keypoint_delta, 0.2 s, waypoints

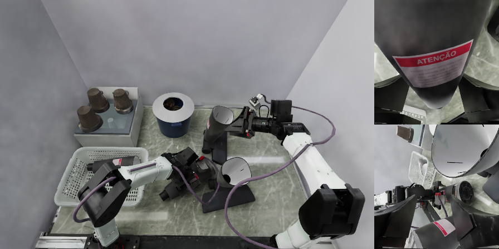R 186 587 446, -82 38 43, 52 80 30, 64. L -13 830 311, 25 96 14, 50 0 -86, 87. Camera 867, 2 78 63, 100 -2 0

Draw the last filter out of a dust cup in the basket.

R500500500502504501498497499 L499510500475501530514502460
